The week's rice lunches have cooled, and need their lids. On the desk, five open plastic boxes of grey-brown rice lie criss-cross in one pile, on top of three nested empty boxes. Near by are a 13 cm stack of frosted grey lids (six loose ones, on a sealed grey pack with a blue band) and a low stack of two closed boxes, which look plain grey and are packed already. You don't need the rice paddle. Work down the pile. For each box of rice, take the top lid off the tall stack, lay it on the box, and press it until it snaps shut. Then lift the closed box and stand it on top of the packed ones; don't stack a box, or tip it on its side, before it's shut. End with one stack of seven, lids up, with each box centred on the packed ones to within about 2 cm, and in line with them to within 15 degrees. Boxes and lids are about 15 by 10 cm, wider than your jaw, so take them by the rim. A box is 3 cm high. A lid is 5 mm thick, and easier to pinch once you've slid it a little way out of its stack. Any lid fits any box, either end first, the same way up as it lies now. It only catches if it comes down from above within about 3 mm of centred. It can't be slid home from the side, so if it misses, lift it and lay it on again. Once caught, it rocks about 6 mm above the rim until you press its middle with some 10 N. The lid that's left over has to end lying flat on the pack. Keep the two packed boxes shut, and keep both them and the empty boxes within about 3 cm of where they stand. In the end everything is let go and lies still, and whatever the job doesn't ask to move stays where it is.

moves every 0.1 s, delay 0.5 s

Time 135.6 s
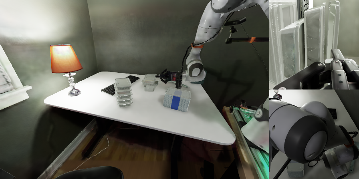C526 R543575456404511524490401503002e603462381

R512502497
R512493496499501495500
R508484498498500490500
R495478499497500484500
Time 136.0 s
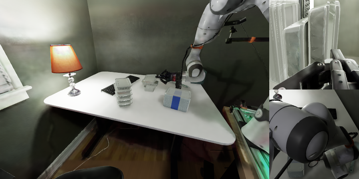C526 R542574457403510524491400503011e603463382

R487481501496500482500
R480490502495500481493
R479494504495500482493
R477500507496500482494
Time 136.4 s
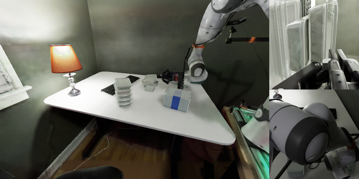C526 R547572456404517524484401504007e604458378

R477506506496500482500
R480512505496500483500
R485514505496501486500
R491514504497501489500
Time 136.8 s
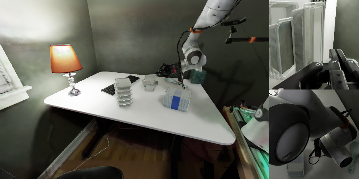C526 R540566457412542522459409510000e603449367

R496511503499500494500
R498508502
R501509501
R500508501
